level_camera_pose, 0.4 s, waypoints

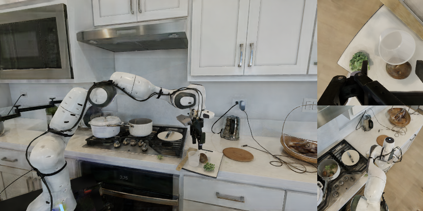R 214 380 816, 2 100 0, -20 1 98, 70. Camera 515, 0 18 98, 100 1 0
R553595454502600500480501598070

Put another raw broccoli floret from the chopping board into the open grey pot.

R566601446500600501491499600070
